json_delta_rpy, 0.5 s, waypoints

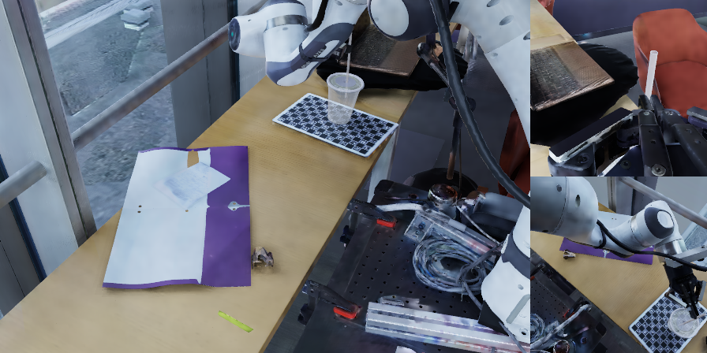R 538 -461 229, -47 -82 -33, -87 49 3, 4. Camera 118 752 826, 37 -69 -63, -88 -48 0

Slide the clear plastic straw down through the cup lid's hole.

{"arm": {"position": {"x": 6.6, "y": -1.8, "z": -22.2}, "rotation": {"roll": -0.1, "pitch": -2.1, "yaw": -0.1}, "grip": 0.00}}
